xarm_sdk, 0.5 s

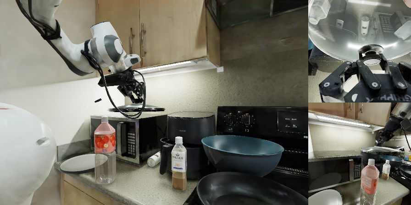R 534 141 329, 63 1 -77, -2 100 -1, 41. Camera -39 -291 316, 86 51 0, 51 -86 -1
arm.set_servo_cartesian([534.5, 141.4, 328.6, -179.4, 39.2, -178.5])
arm.set_gripper_position(391)

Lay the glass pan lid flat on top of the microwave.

arm.set_servo_cartesian([599.5, 191.2, 345.6, -179.0, 41.9, -177.3])
arm.set_gripper_position(8)
